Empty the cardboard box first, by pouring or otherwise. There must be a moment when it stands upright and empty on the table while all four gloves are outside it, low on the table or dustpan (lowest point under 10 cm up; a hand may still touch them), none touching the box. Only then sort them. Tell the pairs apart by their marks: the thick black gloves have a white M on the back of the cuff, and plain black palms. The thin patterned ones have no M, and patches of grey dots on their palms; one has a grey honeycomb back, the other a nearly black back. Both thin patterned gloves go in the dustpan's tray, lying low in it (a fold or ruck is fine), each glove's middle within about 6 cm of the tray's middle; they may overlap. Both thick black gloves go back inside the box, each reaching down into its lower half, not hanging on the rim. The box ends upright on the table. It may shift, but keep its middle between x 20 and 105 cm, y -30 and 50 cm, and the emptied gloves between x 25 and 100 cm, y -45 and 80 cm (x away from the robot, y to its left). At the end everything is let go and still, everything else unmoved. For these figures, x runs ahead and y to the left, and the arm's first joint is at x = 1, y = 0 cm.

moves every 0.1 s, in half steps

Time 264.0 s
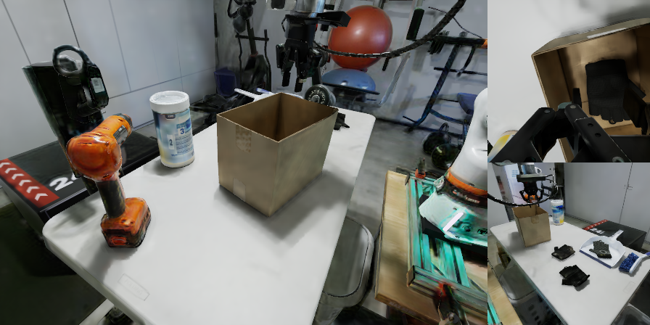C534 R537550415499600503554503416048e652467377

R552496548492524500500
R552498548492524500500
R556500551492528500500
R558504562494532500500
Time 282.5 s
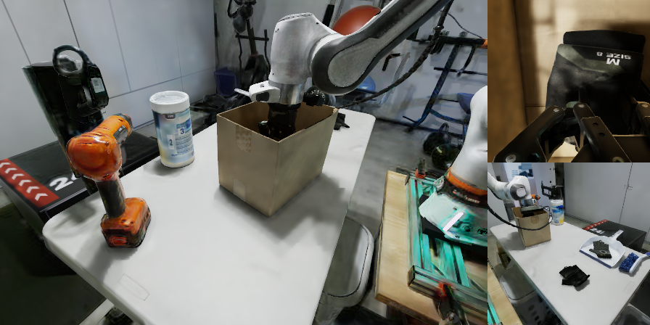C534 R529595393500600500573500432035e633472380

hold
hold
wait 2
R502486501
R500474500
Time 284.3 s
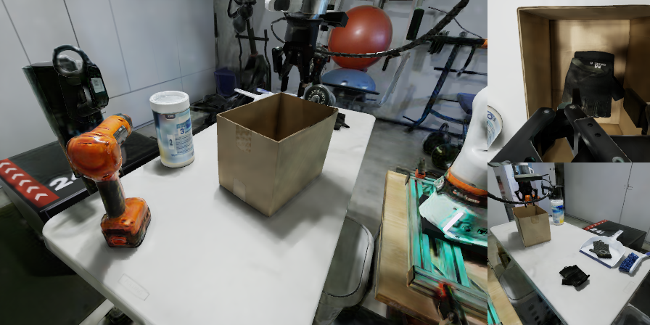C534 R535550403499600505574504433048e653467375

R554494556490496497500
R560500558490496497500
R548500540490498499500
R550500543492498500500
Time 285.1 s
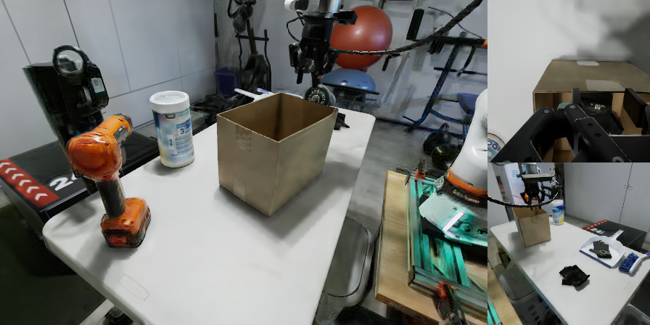C534 R549550423500600503575502434048e660467375

R547512550494496500500
R553518560494496500500
R540516548496496501500
R539522550
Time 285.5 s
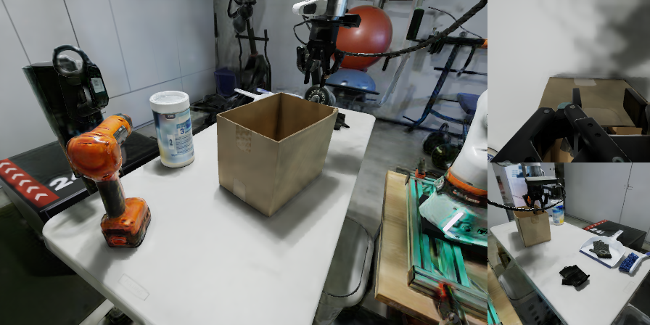C534 R557552432501600501576500435048e662467376

R538530554497494501500
R543536564499494502500
R534530552
R534532552
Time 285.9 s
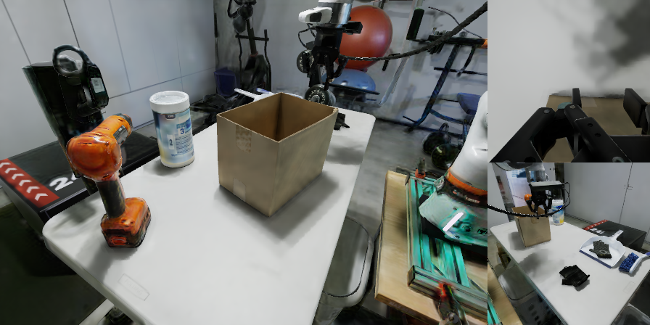C534 R564557441501600501577500436048e663467376

R535534555499496502500
R541540565
R533532554
R535534557497496501500
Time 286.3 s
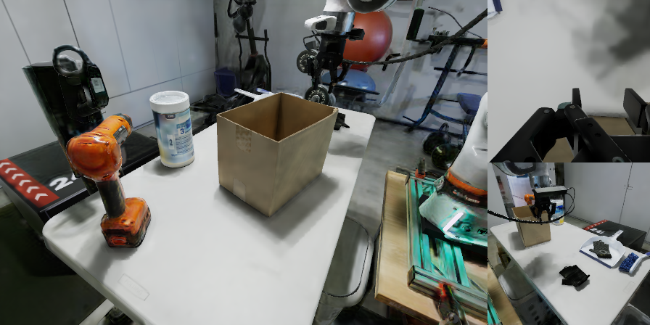C534 R570561448501600501578500437048e663467377

R534538561497494501500
R537544570497494501500
R528538559
R529540561
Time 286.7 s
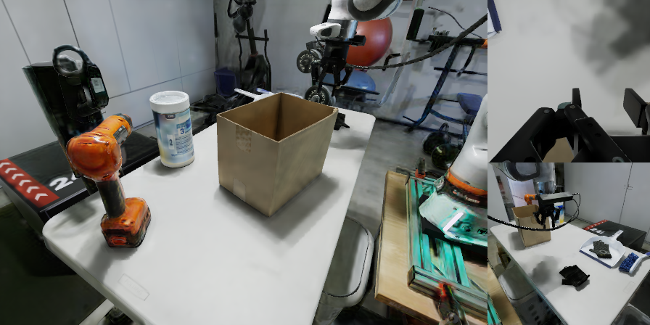C534 R576566456500600500579500439048e663467379

R532542566500496500500
R538546574
R529538561
R531540564500496500500
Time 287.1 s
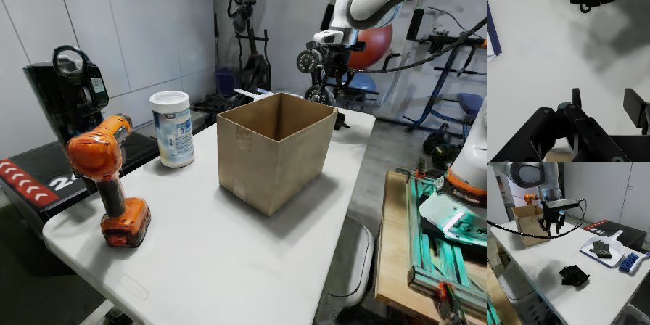C534 R583571465500600501580500440048e661467381

R532542566
R540546575500494500500
R531540562
R532540564
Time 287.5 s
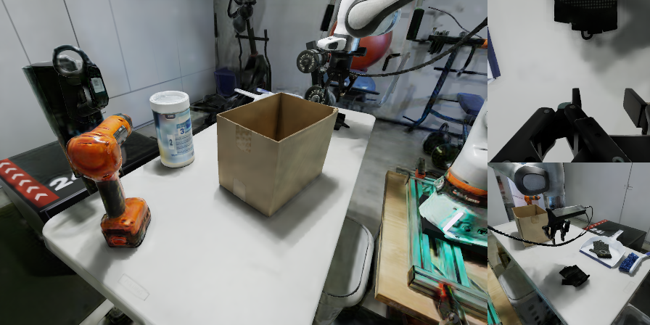C534 R588576473500600501581501441048e658467384

R532542566
R537544576498496499500
R528536565
R527538569
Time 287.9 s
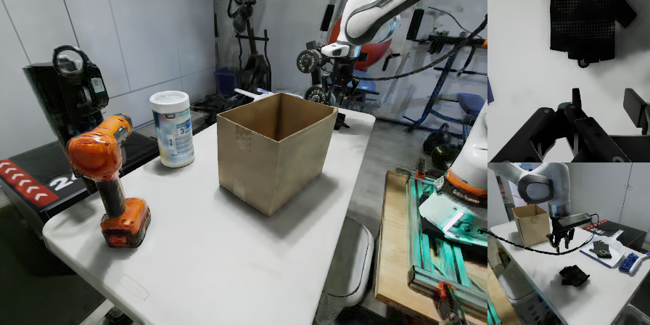C534 R596582481501600501582500443048e655468388

R523538574
R527542584497498503500
R520534571
R521542574
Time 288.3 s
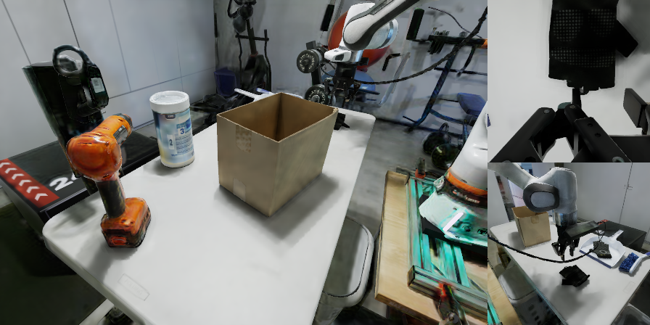C534 R602588489501600501583500444048e651469393

R519548573497498501500
R521550574
R516542564
R508542555
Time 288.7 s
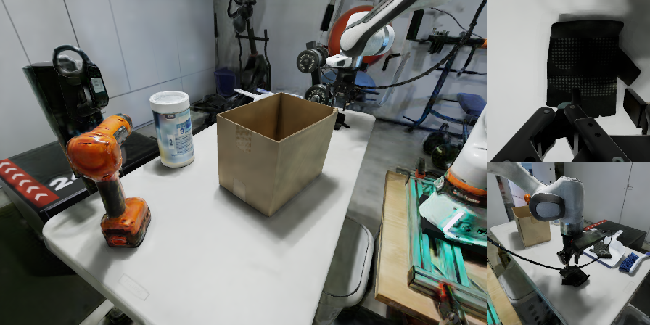C534 R607594496501600500583499445048e646471399

R500540546
R498540541
R497536537
R498530535
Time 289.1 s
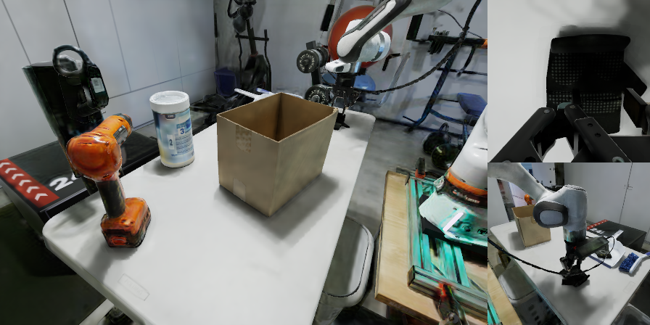C534 R609599499501600500584499445048e643473402

R494522532
R493520529
R490520524
R489522524
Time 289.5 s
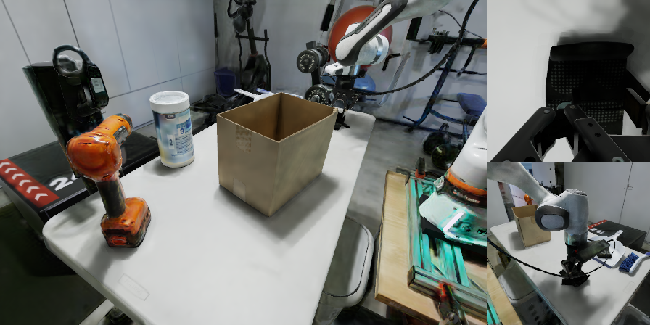C534 R609602500502600500584499445048e641474404

R489524522501500504500
R489518522
R490512520
R488508517
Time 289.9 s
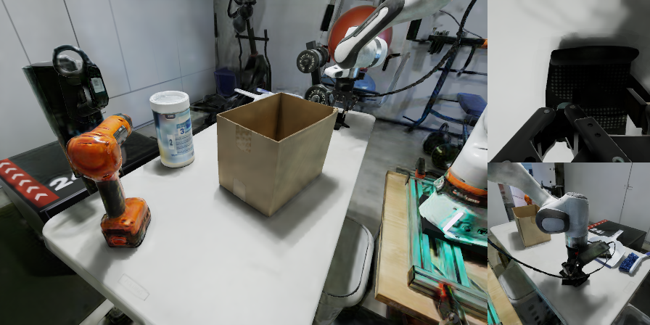C534 R610604501501600500584499446048e640475405

R487504515
R487504515
R489504515
R492504512
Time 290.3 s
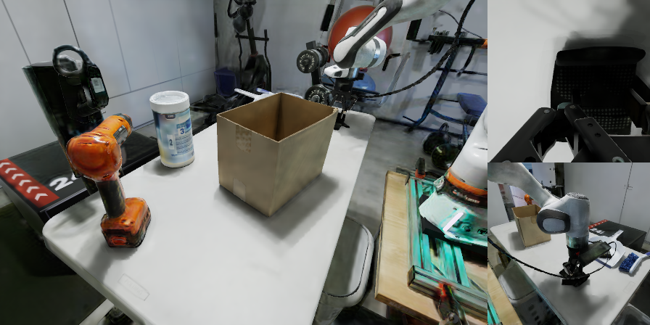C534 R608604502500600500584501445048e639475406

R497504510
R499502504
hold
hold
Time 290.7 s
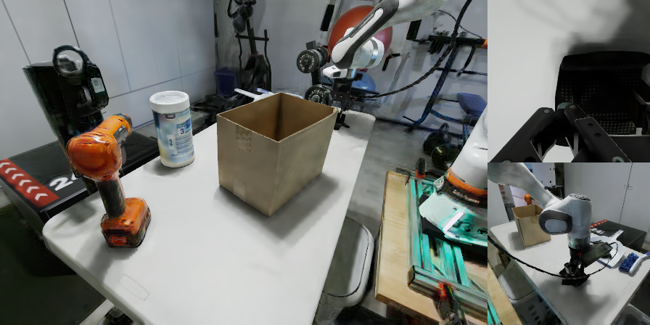C534 R608605503500600501584501445048e638476407

R501496496
R501496496
R501496496
R501496496
R501496496
R501496496
R501496496
R501498496
R501498496
R499498496
R499498496
R499498496
R500500494
R502500494
R502502494
R501502496
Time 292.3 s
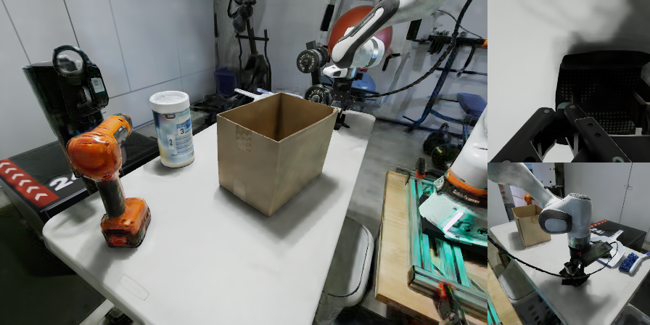C534 R608605503500600500584500445048e638476407

hold
R501506498
R499512502
R497514503
R496518505
R496522505
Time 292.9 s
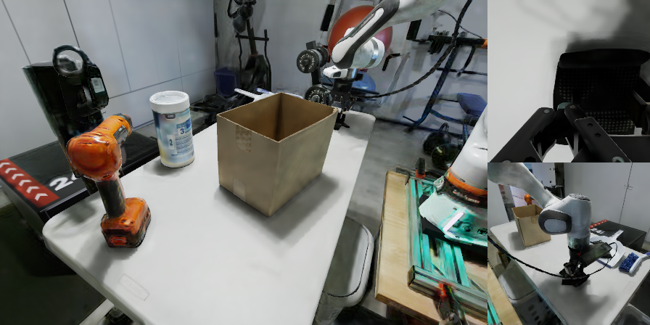C534 R608605502500600500584500445048e638476407

R496526507
R495528509
R495530511
R494530513
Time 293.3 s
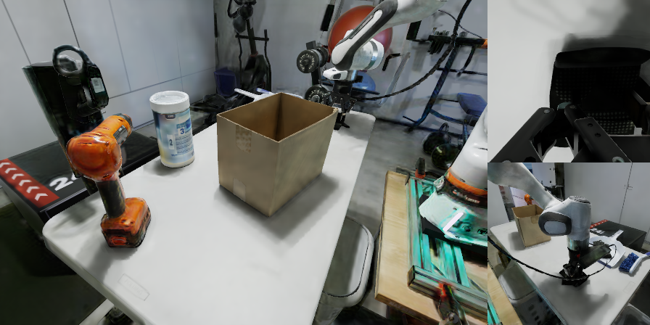C534 R608607501500600498584499445048e637476407

R493530515
R493530515
R493530515
R491532514
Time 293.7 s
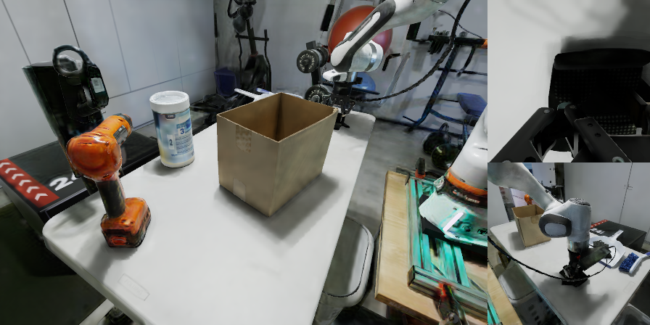C534 R608609501500600498584499445048e637477408

R491534514
R493538515
R493538515
R500500500500500500500
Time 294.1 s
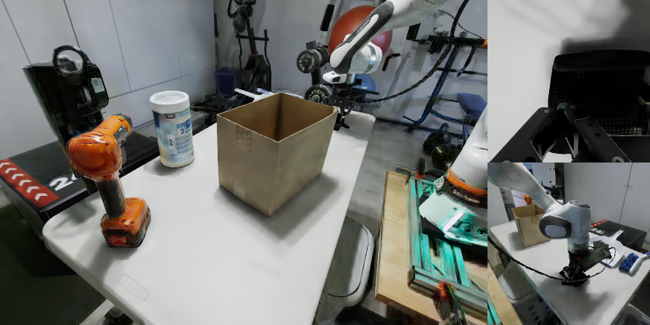C534 R608610502500600498584499445048e636477409

R500500500
hold
R502504501
R503508499501500498460
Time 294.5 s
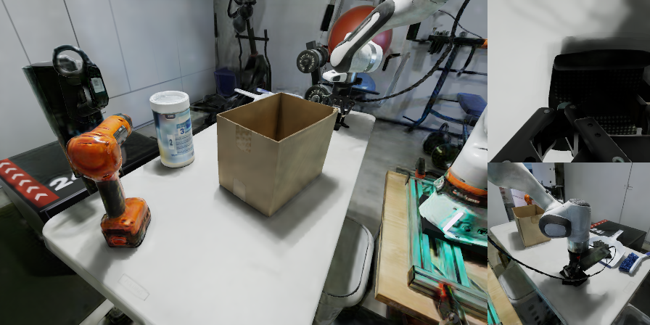C534 R608609502499600499584500445048e636477408

R504510499501500498460
R504512499501500498460
R502510501501500498464
R502510501501500498473
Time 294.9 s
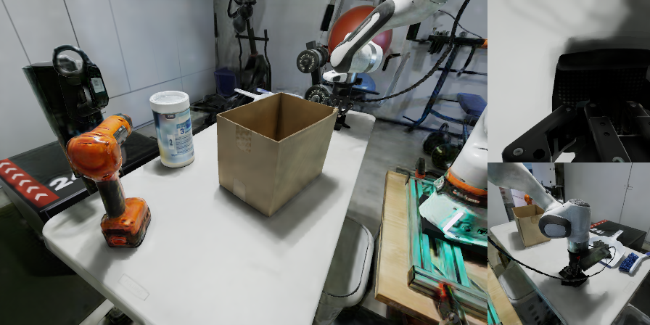C534 R608609501499600498584500445015e636477408

R502508501501500498483
R502510501501500498488
R502510501501500498488
R501498503501500498488
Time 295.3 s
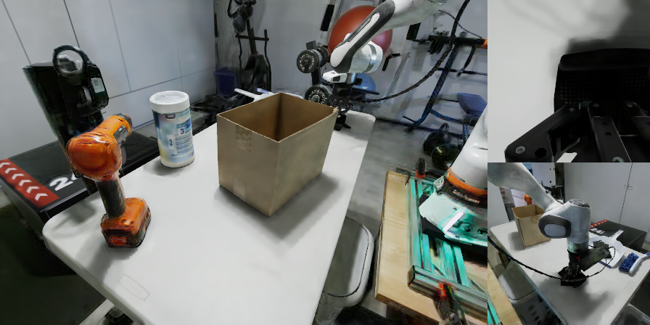C534 R608609501499600498584499445013e637477408

R503486503
R503454505
R503422505
R501388503
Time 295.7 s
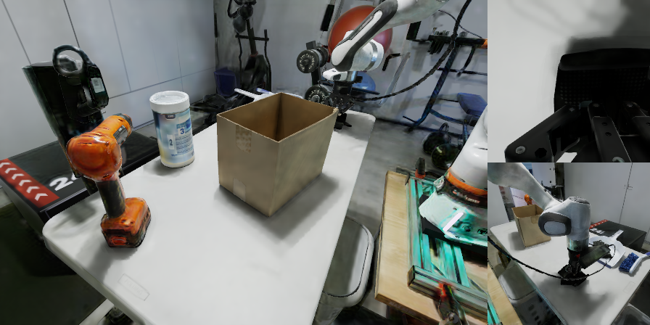C534 R608606501501600499584499447013e638476406

R501362504
R503366505
R505382504
R508422502
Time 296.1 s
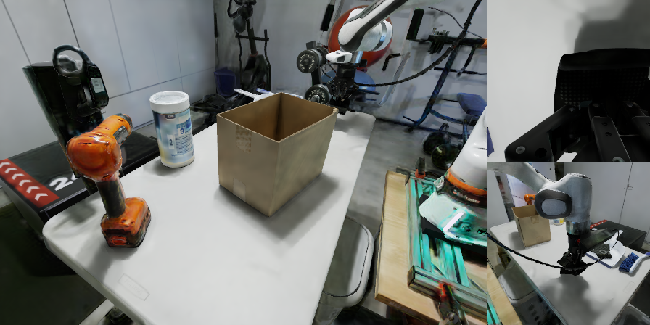C534 R607591501500600499585500447013e645472401

R507454504
R506476506
R506486506
R506486508
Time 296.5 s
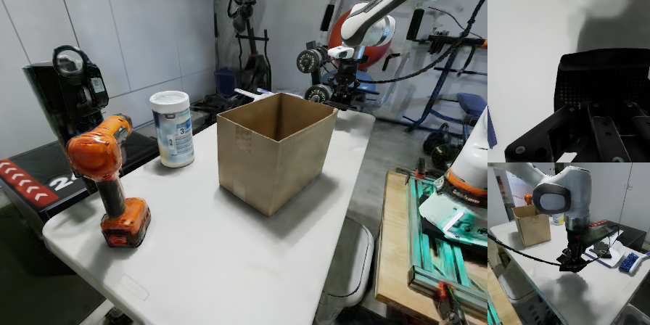C534 R608587500499600499584500446013e647471399

R506486508
R503486509
R502490507
R499494504
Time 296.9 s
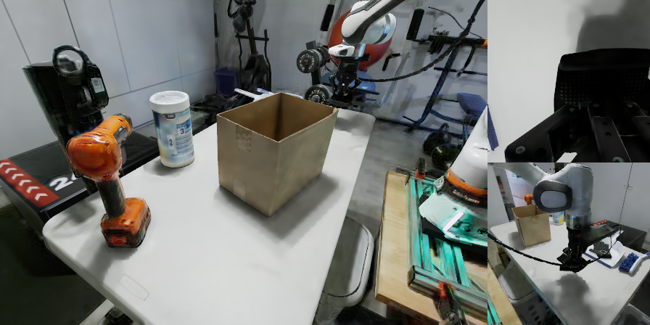C534 R609585501500600499584499445013e647471399

hold
hold
R496502499
hold
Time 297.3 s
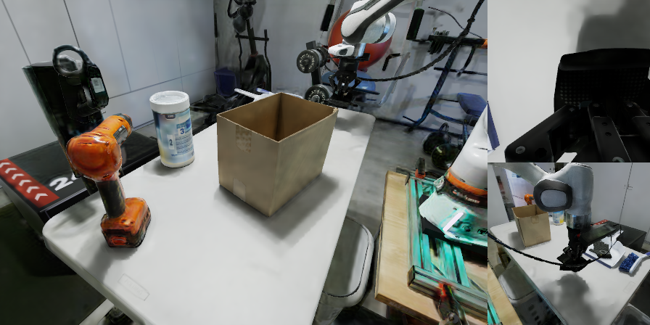C534 R608585501500600499584499445013e647471399

hold
hold
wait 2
R489502507500504500490
R479502512500506500490
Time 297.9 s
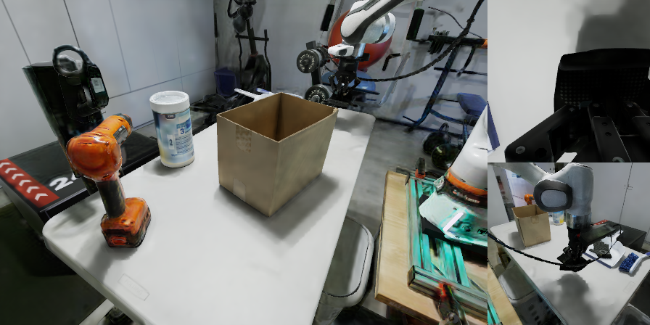C534 R608585501500600499583499445013e647471399

R452504525500514500490
R430506537500522500490
R433506534499520502490
R421508538499522504490
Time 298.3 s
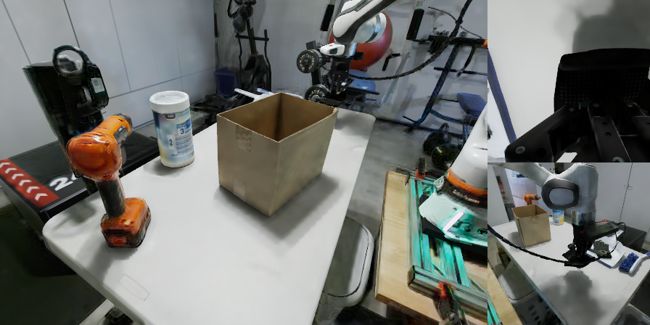C534 R601585506502600500578499438013e641474402

R414510542497526503490
R406508546496530505490
R424508537496522505490
R421510538498522506490
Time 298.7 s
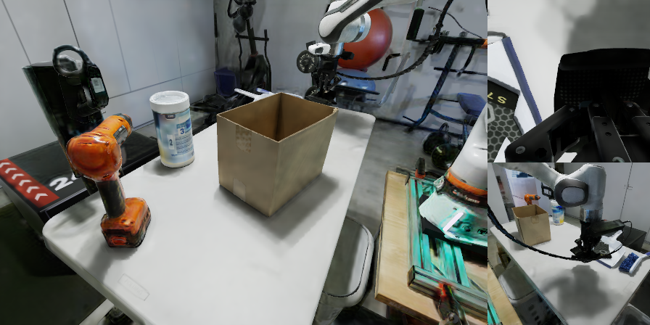C534 R592585510502600500571499430013e635477407

R418510542498524506490
R408508547498528506490
R426506536496522505490
R421508538496522505490
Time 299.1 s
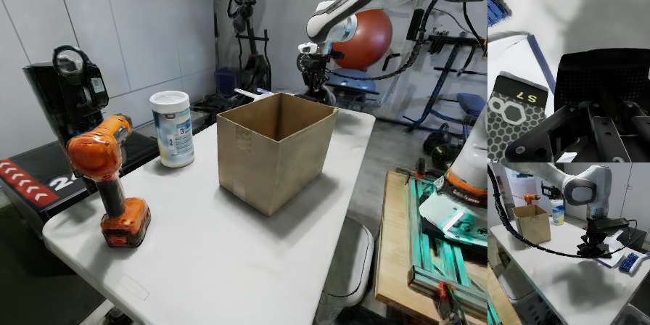C534 R582586515502600501562499422013e628482411

R416510541496524505490
R406508548498528506490
R425510540498522506490
R422512541498522506490
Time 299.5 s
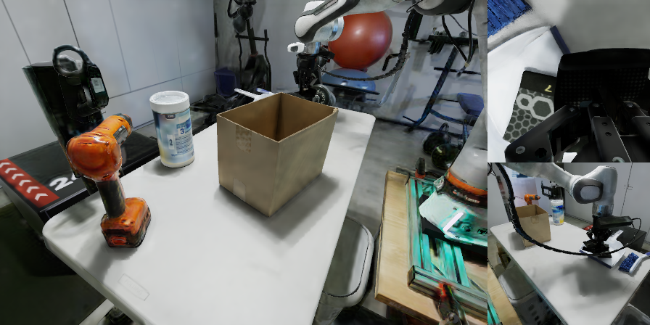C534 R572586520503600501553499415013e622488416

R417512544498526506490
R407510549498528508490
R403526550498528508490
R409540549496526507490
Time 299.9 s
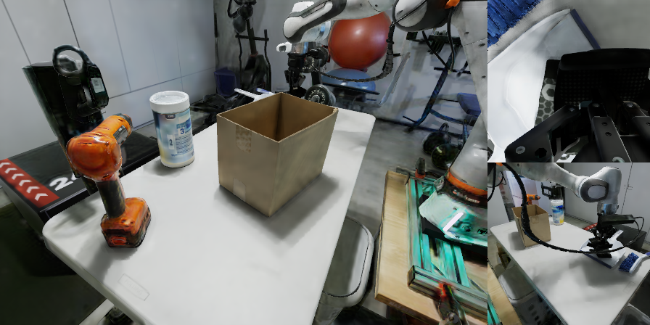C534 R560588526503600501541500409013e615497421

R426546544496522507490
R446552538496516507490
R463552531495510509490
R474546523495508509490
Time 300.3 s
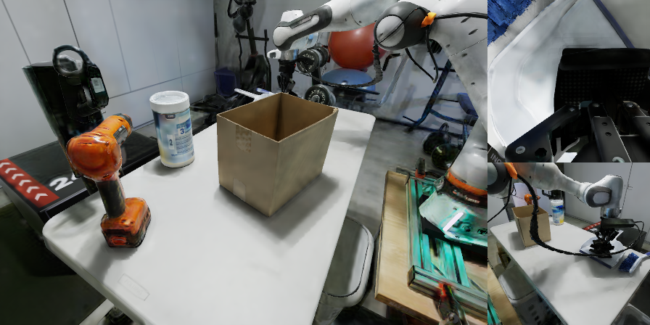C534 R554594529504600502535500406013e610506426

R480538519495506511490
R481528515496506511490
R483522514496504511490
R484520512496504511490
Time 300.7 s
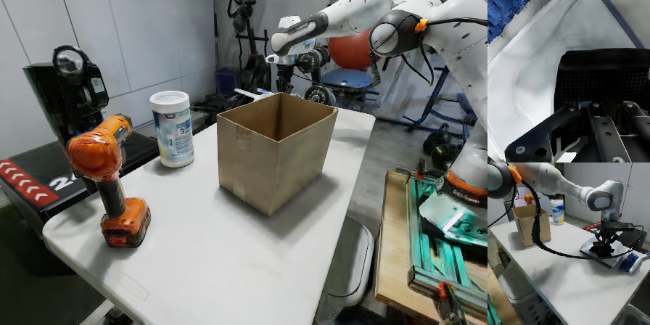C534 R553600530505600501533499406013e609510428

R484522512498504512490
R486524510498504512490
R486518512498502512490
R486512512498502514490
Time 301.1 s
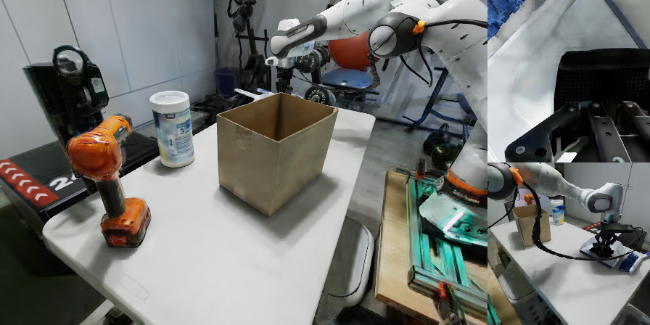C534 R553602530506600500533498406013e609511428

R486508512498502514490
R486506512498502514490
R486506512498502514490
R486504512498502512490
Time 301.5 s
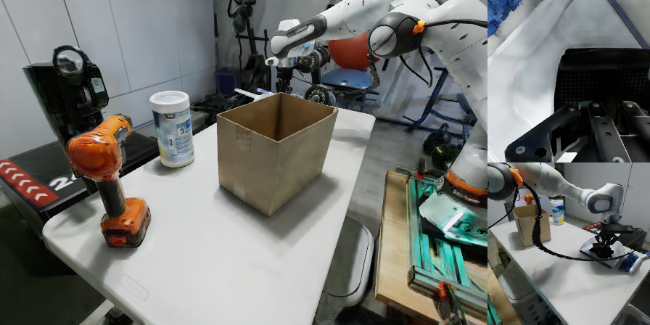C534 R552602530505600500532498405013e609511428

R490504514499502510527
R493504510500500506527
R494504505501498504526
R496504501501498503518
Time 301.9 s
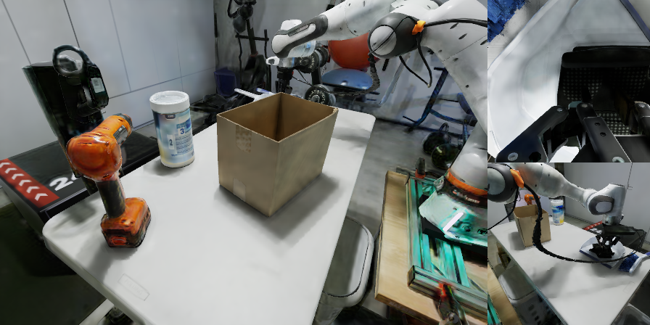C534 R551603532500600500531500405030e610512430

R497502497500498500509
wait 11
R504500499
R504500499
R504500499
R504500499
R504500499
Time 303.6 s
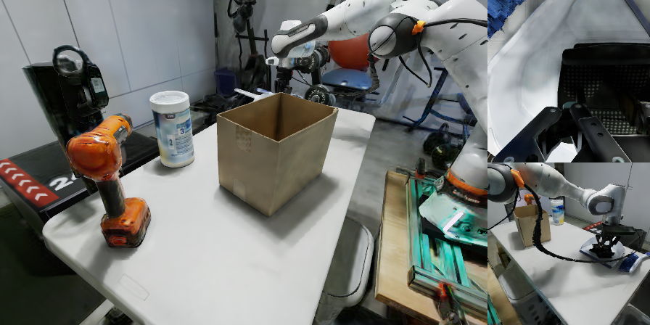C534 R551603532500600500532500405040e610512430

hold
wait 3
R501488498
R501476498
R504442495
